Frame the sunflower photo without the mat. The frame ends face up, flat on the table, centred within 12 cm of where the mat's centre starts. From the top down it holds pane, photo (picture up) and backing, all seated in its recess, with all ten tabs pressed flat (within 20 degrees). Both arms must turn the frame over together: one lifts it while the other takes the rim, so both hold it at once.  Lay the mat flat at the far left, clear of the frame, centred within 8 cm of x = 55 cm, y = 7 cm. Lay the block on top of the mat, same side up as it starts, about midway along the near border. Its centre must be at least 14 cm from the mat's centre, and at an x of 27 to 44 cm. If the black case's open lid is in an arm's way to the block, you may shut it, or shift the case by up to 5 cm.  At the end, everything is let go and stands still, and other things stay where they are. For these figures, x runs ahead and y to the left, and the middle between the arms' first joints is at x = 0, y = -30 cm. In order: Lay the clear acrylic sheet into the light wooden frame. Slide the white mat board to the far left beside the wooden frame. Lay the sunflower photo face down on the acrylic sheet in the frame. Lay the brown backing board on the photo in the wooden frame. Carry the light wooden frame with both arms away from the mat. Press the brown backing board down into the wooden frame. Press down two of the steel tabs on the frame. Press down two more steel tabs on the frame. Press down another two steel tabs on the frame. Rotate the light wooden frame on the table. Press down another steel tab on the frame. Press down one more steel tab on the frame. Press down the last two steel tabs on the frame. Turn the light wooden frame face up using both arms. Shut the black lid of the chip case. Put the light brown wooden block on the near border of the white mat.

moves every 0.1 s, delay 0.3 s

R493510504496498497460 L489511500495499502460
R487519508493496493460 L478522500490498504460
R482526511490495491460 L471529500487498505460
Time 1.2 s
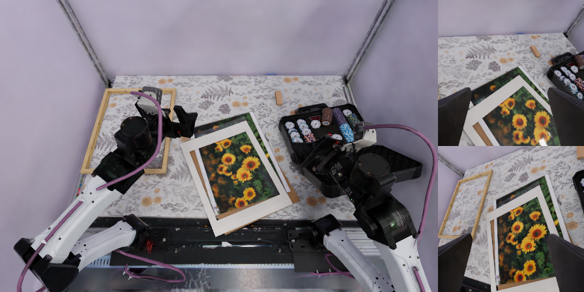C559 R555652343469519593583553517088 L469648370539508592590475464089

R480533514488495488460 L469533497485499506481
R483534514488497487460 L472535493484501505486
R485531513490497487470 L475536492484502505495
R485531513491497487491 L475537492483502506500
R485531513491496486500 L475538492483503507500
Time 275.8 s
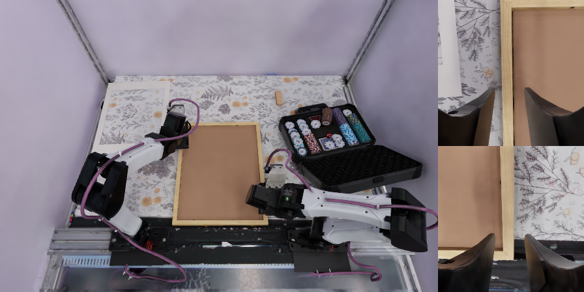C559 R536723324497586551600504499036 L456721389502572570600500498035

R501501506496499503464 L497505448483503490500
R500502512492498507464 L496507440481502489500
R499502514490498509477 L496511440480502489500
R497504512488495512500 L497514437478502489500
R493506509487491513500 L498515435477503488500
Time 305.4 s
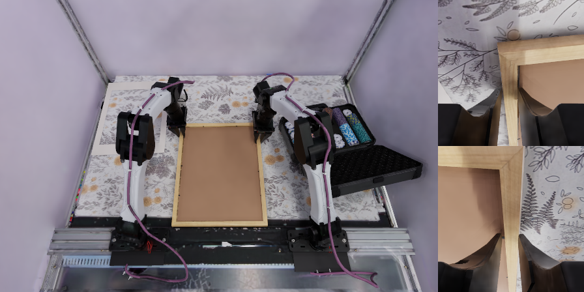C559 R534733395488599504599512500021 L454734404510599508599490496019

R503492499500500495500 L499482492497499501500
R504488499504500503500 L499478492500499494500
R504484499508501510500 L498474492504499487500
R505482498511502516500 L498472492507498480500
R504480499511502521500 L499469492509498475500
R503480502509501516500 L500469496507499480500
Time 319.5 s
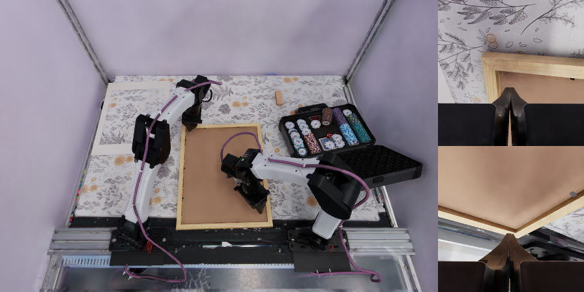C559 R529727318509598484581502558000 L463729408480595523598520501000

R506510499500502495500
R506508500500502495500
R506507500499501495500
R506506500499501495500
R506505500499501495500
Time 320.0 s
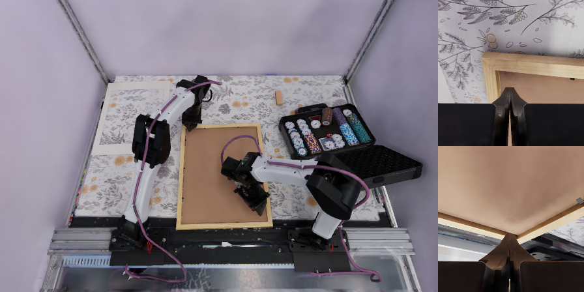C559 R529729318508599485581502558000 L463729408480595523598520501000

R506505500499501494500
R506505500499501495500
R506504500500501495500
R504501500
R503499500
R502499499
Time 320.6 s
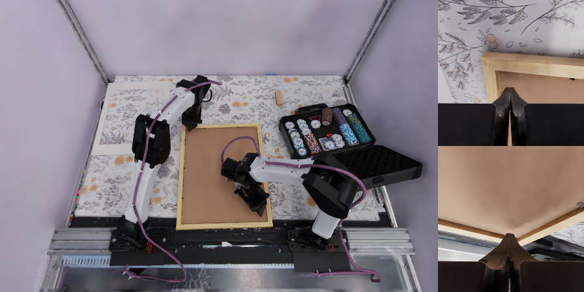C559 R529731318511598484582500558000 L463729408480595523598520501000

R501499499
hold
hold
hold
hold
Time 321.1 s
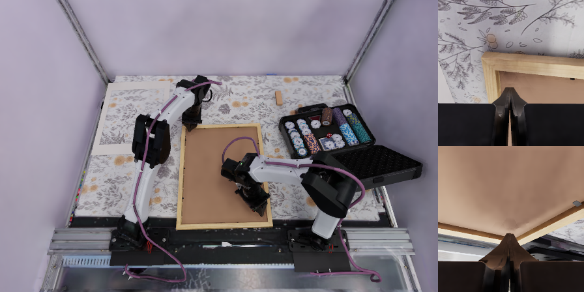C559 R530731318513598485582498557000 L463729408480595523598520501000

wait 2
R499505499 L499504501
R498509497 L499509503
R499511498 L499510503
R499511498 L500509505
R500509500 L500510505
R499508500 L500510505
R499507500 L500509505
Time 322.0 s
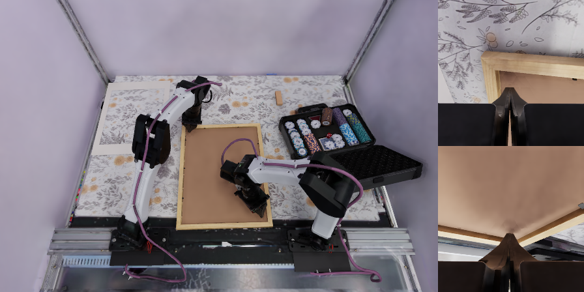C559 R530733317514598484582498558000 L462730408480595522598520501000

R499506500 L500507505
R502506498 L497507507
R505506495 L493508510
R508506492 L491508512
R511505490 L489509514
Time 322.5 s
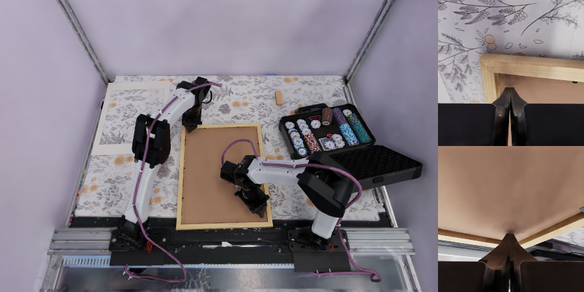C559 R530733317514598484582498557000 L462730408480595523598520501000

R513505492 L491508510
R514505496499499500500 L493506506501500500500
R518506502498498498500 L491503498501498500500
R524506506498497497500 L487503490500496501500
R535506510497495495500 L482501476500493502500
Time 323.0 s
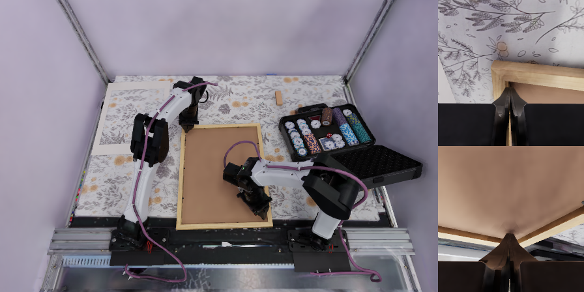C559 R532733315513598485582498557000 L459732409480596521598520502000

R545506514498494492500 L477502464498491503500
R541506512499494492500 L477502465496491503500
R543506513500492490500 L477502463496490504500
R544506514501490488500 L478502463496490504500
R550506516500490486500 L475502454496489504500
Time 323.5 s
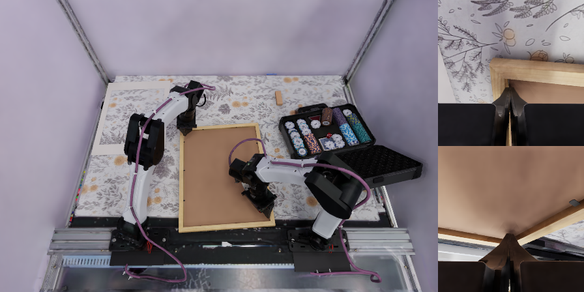C559 R538733318513597480582500557000 L456732402480595522598519507000

R554507524502489482500 L474502451495489505500
R555507530503488479500 L474502454496489505500
R548506540506486482500 L475502457496489505500
R542506549509484485500 L474502458496489505500
R500500500500500500500 L500500500500500500500
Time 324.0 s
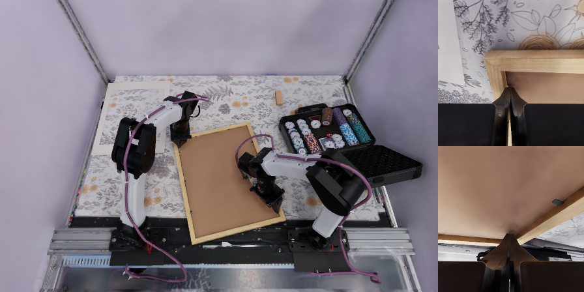C559 R547733322520596479580496559000 L451733387477596517597520516000

R500500500500500500500 L500500500500500500500
R494500491 L502500508
R496500495 L500501503
R498500497500502502500 L500501502
R498500497500502503500 L500501502
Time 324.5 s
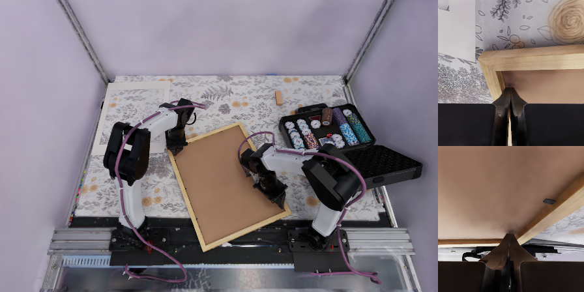C559 R549733324525595480578493562000 L448732381476596515596521520000

R499500497500502503500 L500501502
R508503508503499500500 L496502497499499501500
R517505519505495498500 L491503493499497502500
R526507530507492495500 L488504488498496503500
R532509539509489493500 L484505484497495504500
R527509546511487494500 L478505474496492504500
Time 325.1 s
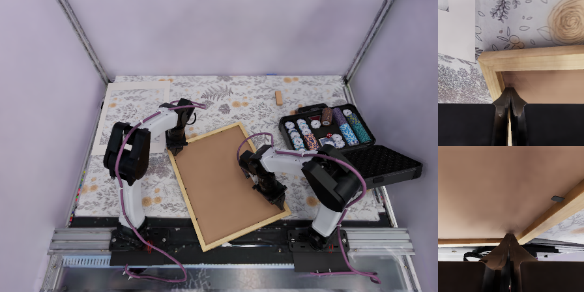C559 R549733324525595480579493561000 L448732381476596515596521520000

R522508553513485494500 L473505463495490505500
R517507559514485494500 L467505453494488505500
R513507555514487494500 L469505459493490506500
R508507559514487497500 L469505458493490506500
R505506563515487499500 L470505456492490506500
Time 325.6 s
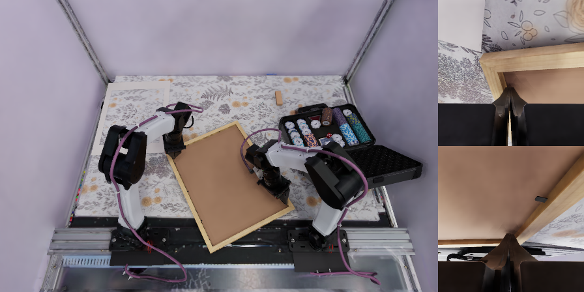C559 R554733331525595482576492565000 L445733374476596514594519527000

R501506570515487501500 L468505449492489506500
R497505576516488503500 L467506444490487506500
R495505577515488504500 L470505445490487506500
R493505577515488505500 L473506445489487505500
R493504578514489505500 L477506444488488505500
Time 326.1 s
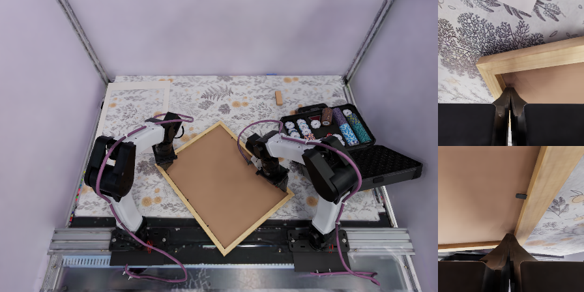C559 R552733346523597490570491571000 L437733361474596510590520539000

R493504578513489504500 L480506442487488505500
R493504579513490504500 L482506441486488505500
R496504565512492503500 L484506448485491505500
R497505565512492502500 L489506445484490505500
R498505567512492501500 L494506441482489504500
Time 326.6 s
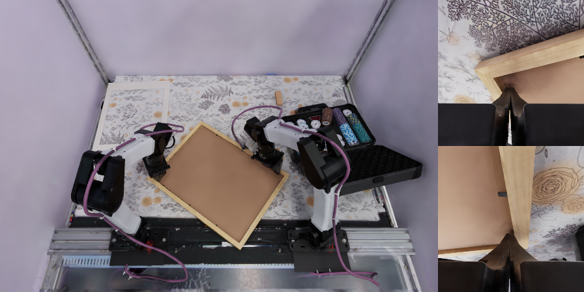C559 R549733362517598495565493576000 L434733351474596508585518550000

R497505571512492501500 L497506436481488504500
R497505575514492501500 L506506430480487503500
R500500500500500500500 L500500500500500500500
R500500500500500500500 L500500500
R501500493 L495499506
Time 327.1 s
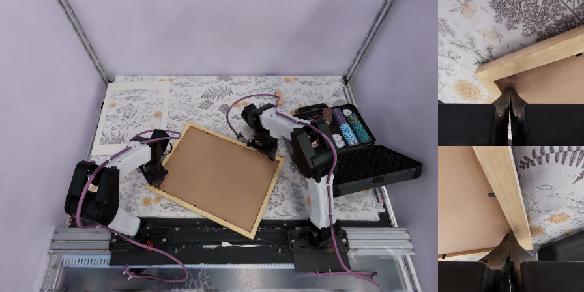C559 R545733376514599498560493580000 L434733346475597507579516559000

L496500505
R499500504 L498500504
R499500504 L499500504
R499500504 L500500504
R498501517503498500500 L502501488494499500500
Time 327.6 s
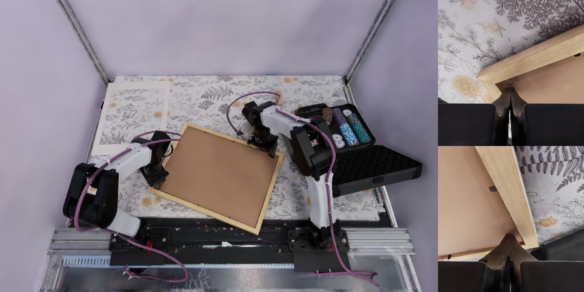C559 R546733376514599498560493579000 L435732344475597507579516560000

R498502531506497500500 L504502473489496501500
R498503535506496500500 L505502467488495501500
R501504540508494499500 L506503453483493502500
R501505549511493499500 L507504440479492503500
R502505550512493499500 L505505437477492503500
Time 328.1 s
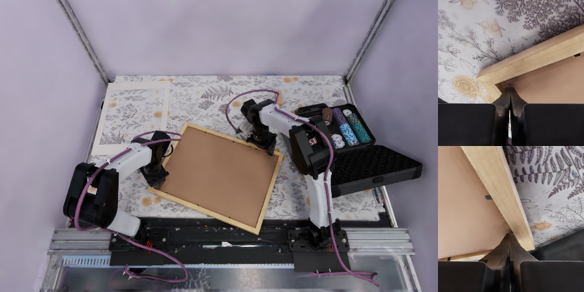C559 R544733379514599499560493580000 L435733344475597506578516561000

R502505549512494499500 L510504436478490502500
R502505547511495499500 L514504435479489502500
R495504553512494500500 L516504435478490502500
R488504556512494500500 L514503437479490501500
R491504547511495500500 L514503434479488500500
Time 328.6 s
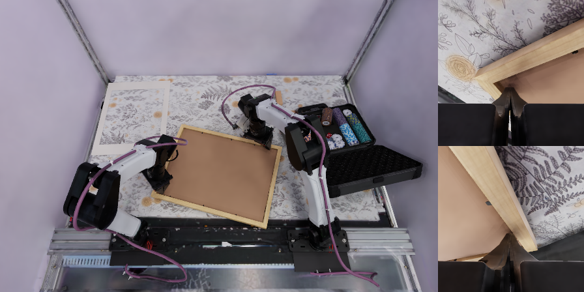C559 R542733388514599502555491583000 L441733337475597500573519565000

R496505535509496499500 L515502430480486500500
R510503516508498498500 L510502435480489501500
R519501504507500498500 L504501443480491501500
R517497502507500498500 L487500462481496504500
R514493501506500498500 L478499474482501505500
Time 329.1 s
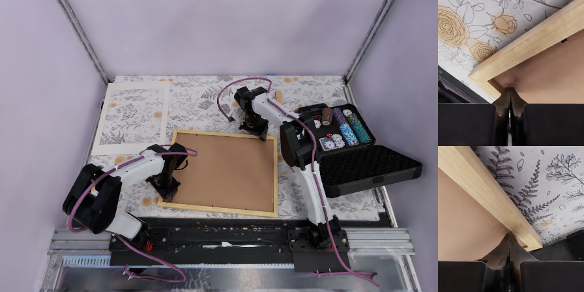C559 R539733395513599505553489584000 L449733329478597496569518570000

R510493504504500498500 L476499476483502505500
R506484504504500498500 L480496477484503505500
R506478503504500499500 L484493478487504507500
R505473503504500499500 L488491479489504507500
R504474504504499499500 L489491481490503507500
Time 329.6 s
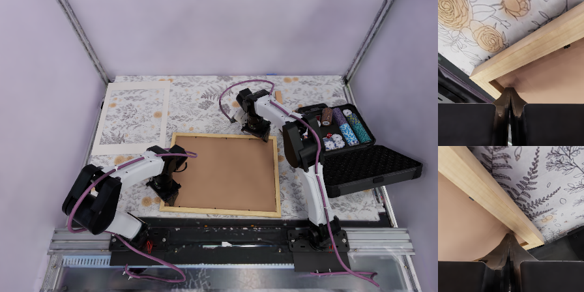C559 R541733394513599507553487584000 L448733328481598489567520571000

R503474506505499500500 L490487484491502506500
R503477507506500500500 L491485486492502505500
R503480506506500500500 L492484487493502505500
R503480507506500500500 L495484491495501504500
R503480508506500500500 L497484494497501503500
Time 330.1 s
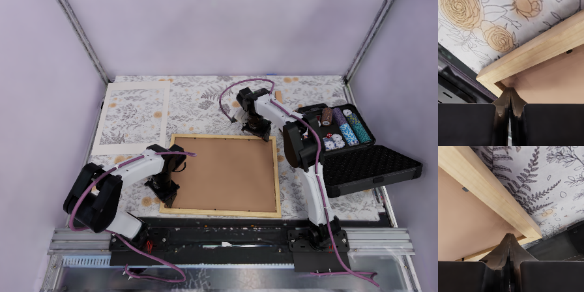C559 R542731393514599506553487584000 L447731325478596484568527569000

R503482507506500500500 L498484496497501502500
R501487505504500500500 L498485496498501502500
R501495503 L498488496
R501502502 L498490495
R501505500 L498492495
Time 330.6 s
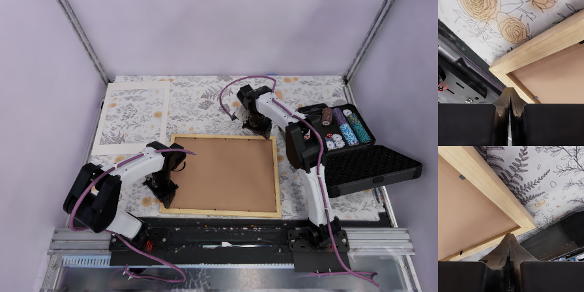C559 R542726395514598511553483583000 L446728324476595481567530567000

R501505500 L498492496
R501505500 L499493497
R501505500 L499493497
R500505500 L499493498
R500504500 L499495498
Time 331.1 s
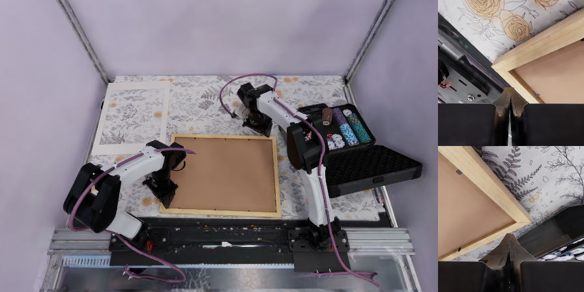C559 R542725395514598512553482583000 L446727324476595480567531567000

R500504499 L499498499
R500505499
R500505498
R500505498
R500505498
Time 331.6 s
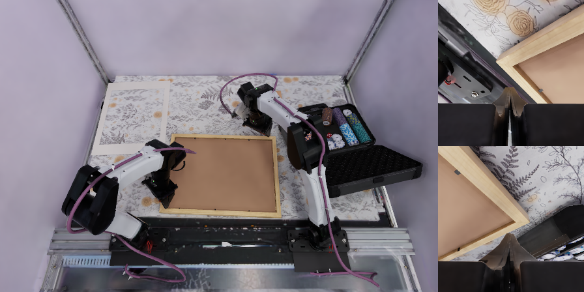C559 R542725396514598512553482583000 L446725323475595480568532566000

R500503499
hold
hold
hold
R502500486500506505514 L499501506503505496514
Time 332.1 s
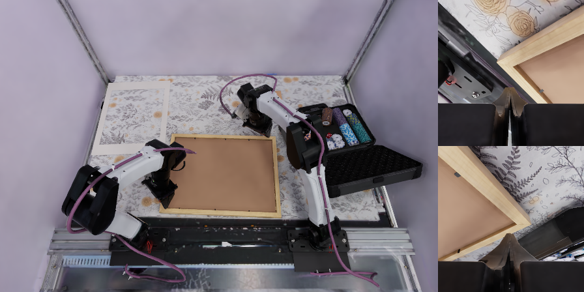C559 R542726395514598511553483583000 L445725323475595480568532566000

R503500473500513509512 L498501513506511491512
R505499460500519513511 L497500519509516487511
R501489461504523517500 L496501523511518484500
R495482467508526519500 L496502522511520484500
R493484469508527520500 L497505521510521483500
R492489467506527520500 L499505520510522482500
R493493465505527520500 L500505522510523481500
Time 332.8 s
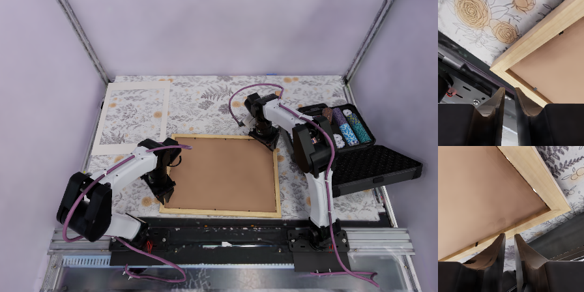C559 R547729380509599504567491573012 L444724329484598493580517558012

R494493465504527520500 L501504523511523481500
R493492466505527520500 L503503524512524480500
R492491467505527521500 L504503524512524480500
R492492466505526521500 L504503524513524480500
R492493466504526520500 L505502525514524479500
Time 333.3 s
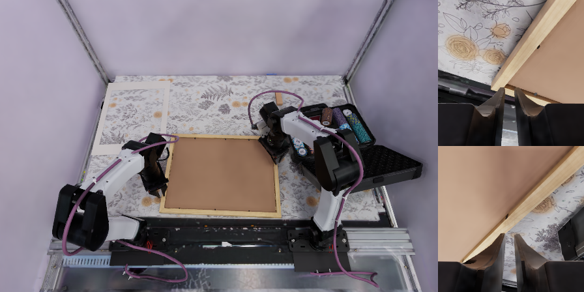C559 R550727365494600505587503550012 L441725335500600504592498539012

R492494466504526520500 L505502525514525479500
R492494467504526520500 L506503523514525479500
R493495469503524519500 L507505520513524480500
R492494479503519516500 L508504517511519483500
R491496484503518516500 L508506514509513487500
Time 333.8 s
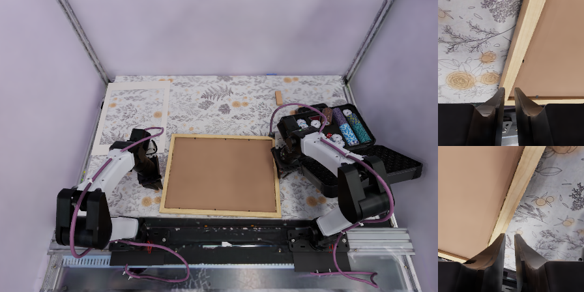C559 R551726349479597512596518522012 L440725342521597512596477515012

R491498486502517515500 L508506512507509490500
R492500485502516514500 L507507510506505492500
R492498492502512512500 L505507508504503493500
R491499496502507509500 L505508507504501494500
R492502497502504507500 L505510506503501494500
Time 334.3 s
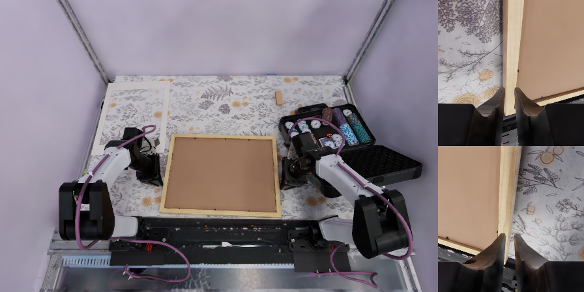C559 R552726340470594519595530501012 L440726346533593514594467498012

R493504495502502506500 L505512505503500494500
R494503496502501505500 L505510505503500494500
R493503499502501505500 L505507505503500494500
R493504502503501505500 L505504506504500494500
R493507502502501505500 L505503506503500494500
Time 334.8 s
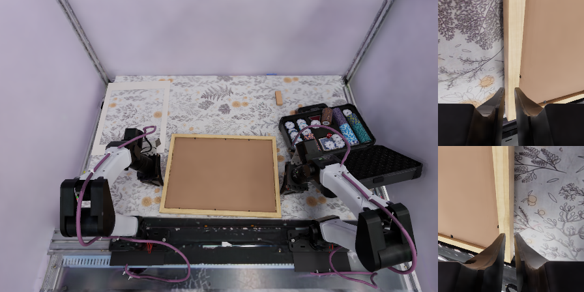C559 R552727337468593520594534496012 L440728346533593514594467497012

R493505501502501504500 L505503505503500494500
R493502502502501504500 L505503504503500494500
R493501502502501504500 L505503504502500495500
R494501502502501504500 L504502503502501496500
R495501501501501504500 L503500503
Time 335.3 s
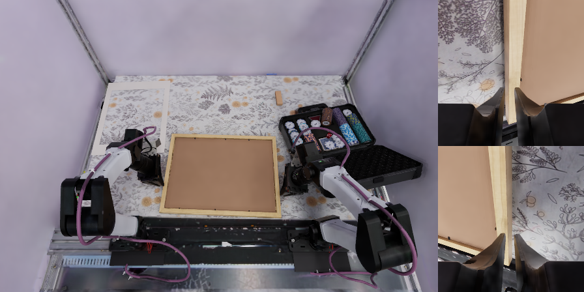C559 R552728337467592521594534496012 L440729347535592515594465497012

R495501501501501504500
R495500501501500504500
R495499501501500503500
R497499501 L499500498
hold
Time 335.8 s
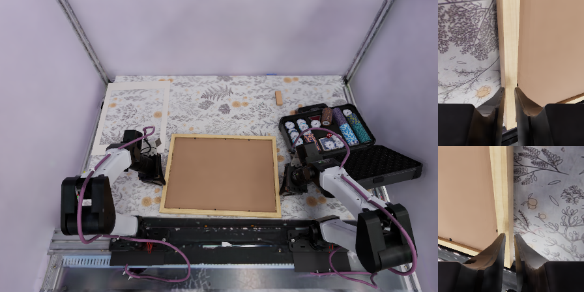C559 R551729337466591522593536495012 L442729348539591517592461496012

hold
hold
hold
hold
hold
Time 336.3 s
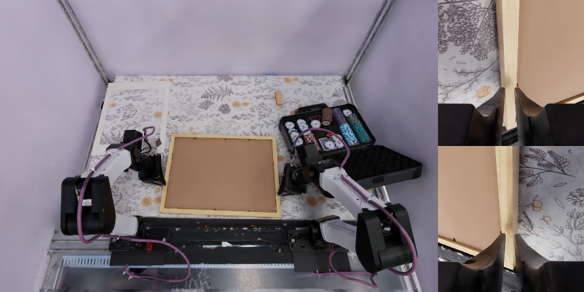C559 R550729338464591522592538495012 L442729348539591517592461496012

hold
R500503497500499499500 L500503498499501501500
R499506495 L500505497499502501500
R499508493500498499500 L500508496500503501500
R500506496 L500507497500503501500
R499504499 L500507499
R499504502 L500506503
R499505502 L500507504
